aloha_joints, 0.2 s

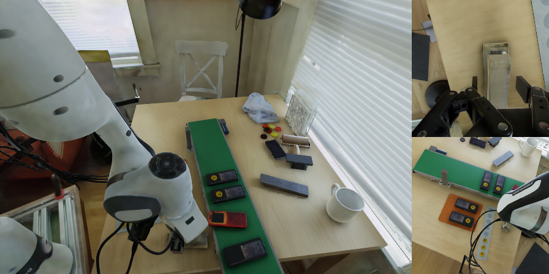R joints -5 14 -10 -158 9 171 13, 359 -106 38, -2 0 -100, 57 82 -1, 60. Camera 303 -359 679, 38 63 -68, 85 -53 -2
[-0.080, 0.243, -0.166, -2.758, 0.157, 2.980, 0.234, 0.67]

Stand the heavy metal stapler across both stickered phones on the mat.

[-0.114, 0.278, -0.134, -2.745, 0.178, 3.016, 0.202, 0.68]
